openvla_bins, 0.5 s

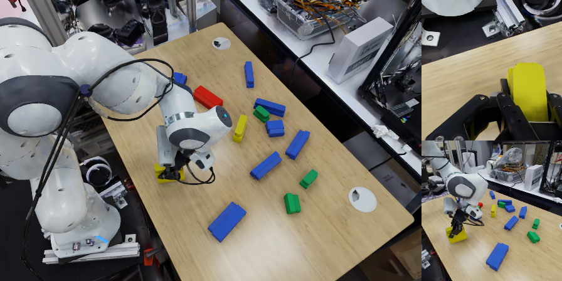R -168 106 1010, -61 50 62, -17 -84 52, 32. Camera 978, 0 -53 -85

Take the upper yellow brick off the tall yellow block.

150 121 123 137 172 100 0
